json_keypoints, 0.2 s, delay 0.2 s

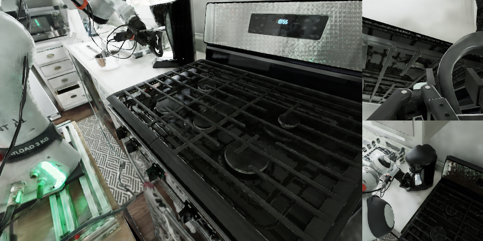R 567 332 122, 17 -69 -71, 94 33 -10, 39. Camera 125 -504 361, 43 67 -61, 79 -61 -12
{"arm": {"points": [546.5, 414.6, 206.3, 539.1, 322.3, 124.5, 594.2, 341.8, 118.7]}}

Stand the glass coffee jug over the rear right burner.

{"arm": {"points": [541.4, 409.3, 209.7, 553.7, 323.7, 125.9, 572.4, 330.5, 124.1]}}
